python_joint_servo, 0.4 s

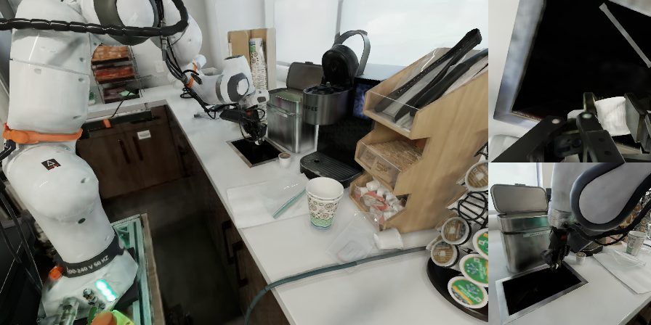R joints 26 24 2 -111 -11 147 18, 598 307 60, 22 2 -97, -30 95 -5, 28. Camera 199 -516 487, 32 80 -50, 91 -41 -9
arm.servo_j([0.461, 0.427, 0.029, -1.940, -0.200, 2.572, 0.321])
arm.gripper.move(0.028)

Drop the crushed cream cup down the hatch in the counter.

arm.servo_j([0.468, 0.462, 0.025, -1.902, -0.218, 2.567, 0.359])
arm.gripper.move(0.000)
